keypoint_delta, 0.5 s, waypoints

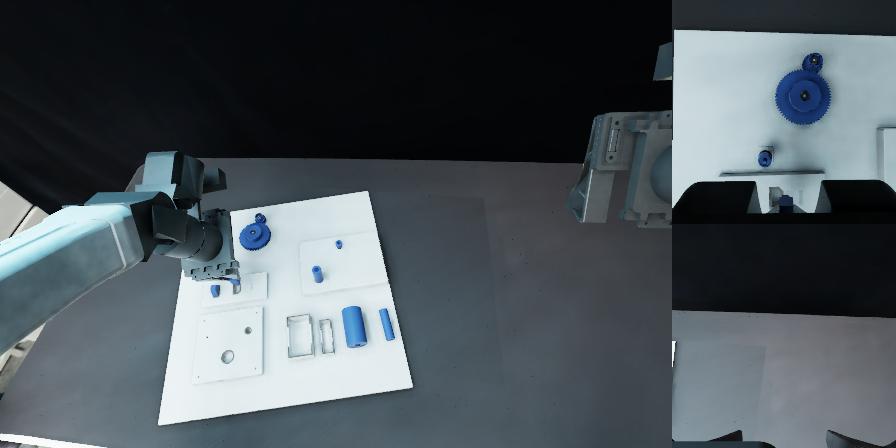R 280 328 232, 6 67 74, 100 0 -8, 73. L -223 501 248, 2 93 38, 99 -7 12, 10. Camera 561, -8 82 56, 100 9 0

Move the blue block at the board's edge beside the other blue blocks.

R500500500495501500504501499 L494510495490498504509497506
